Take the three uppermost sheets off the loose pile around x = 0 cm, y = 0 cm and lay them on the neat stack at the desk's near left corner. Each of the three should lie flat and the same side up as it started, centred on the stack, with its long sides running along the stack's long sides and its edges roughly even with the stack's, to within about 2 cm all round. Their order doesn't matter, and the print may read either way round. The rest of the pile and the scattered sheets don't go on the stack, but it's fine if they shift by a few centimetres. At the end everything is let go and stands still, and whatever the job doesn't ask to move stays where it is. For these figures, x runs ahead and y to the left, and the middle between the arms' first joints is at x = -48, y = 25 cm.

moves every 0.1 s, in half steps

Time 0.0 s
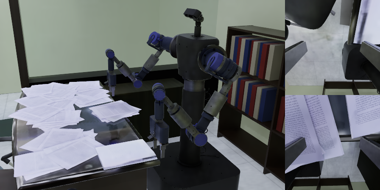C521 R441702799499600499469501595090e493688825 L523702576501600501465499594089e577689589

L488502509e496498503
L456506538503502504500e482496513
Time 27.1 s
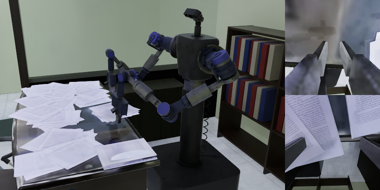C521 R441702798499600499469501595090e493688825 L463707682490599514447483583020e532658616

L520516662503486502500e475462573
L525518649503484502500e479462571
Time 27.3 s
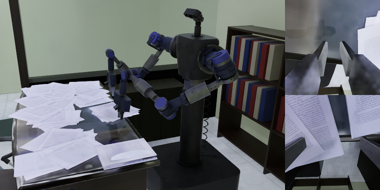C521 R441702798499600499469501595090e493688825 L466709699488598515442481579020e530654624

L528518635503484502500e484464566
L528518618503486502500e488466562
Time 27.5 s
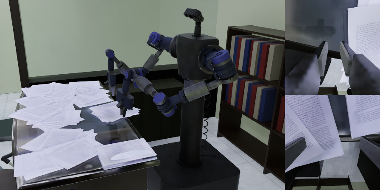C521 R441702798499600499469501595090e493688825 L469711713487598515437480575020e528650631

L526516601503486502500e492468555
L522514583503486502500e496472548
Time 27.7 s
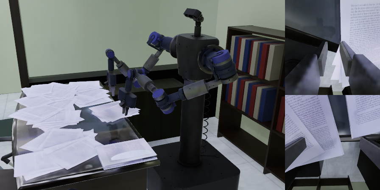C521 R441702798499600499469501595090e493688825 L471713723486598516432479570020e527646637

L517514569503488504500e498478540
L514510553503490504500e499482534
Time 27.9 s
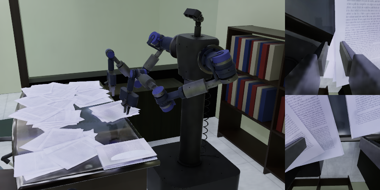C521 R441702798499600499469501595090e493688825 L473715730484597516429477567020e527644641

L512508536502492501500e499486522
L505504519e499492513
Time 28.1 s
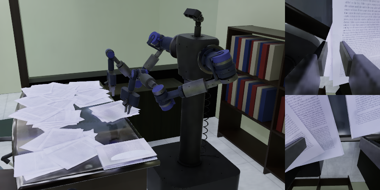C521 R441702798499600499469501595090e493688825 L474715733483597516428477565020e527643643

L502500508e500498504
hold
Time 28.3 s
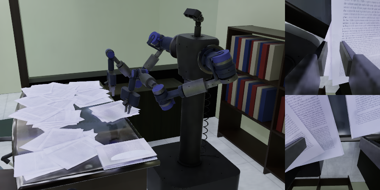C521 R441702798499600499469501595090e493688825 L474715734483597516428477565020e527643644

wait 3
L498504503
L498508508
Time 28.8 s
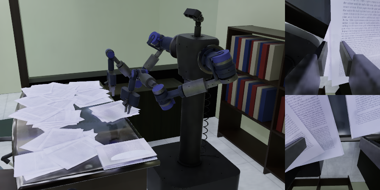C521 R441702798499600499469501595090e493688825 L474716734483597516427476565020e527643645

L496516507
L495524504e496492500
